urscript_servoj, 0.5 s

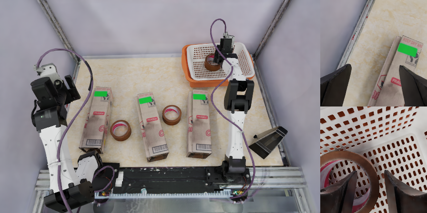R joints 1 146 131 -23 11 9, 661 -330 61, 75 -19 -63, -25 -97 0, 41. L joints 22 49 65 -43 0 0, 252 409 296, 82 34 -46, 38 -92 0, 73. Camera -176 -26 961, 49 5 -87, 5 -100 -3
servoj([0.0102, 2.5556, 2.2804, -0.3987, 0.1991, 0.1573]) # right
rq_move(134) # right
servoj([0.3843, 0.8535, 1.1281, -0.7426, 0.0002, -0.0080]) # left
rq_move(40) # left

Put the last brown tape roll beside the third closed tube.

servoj([0.0119, 2.5513, 2.2649, -0.3902, 0.2023, 0.1558]) # right
rq_move(255) # right
rq_move(38) # left
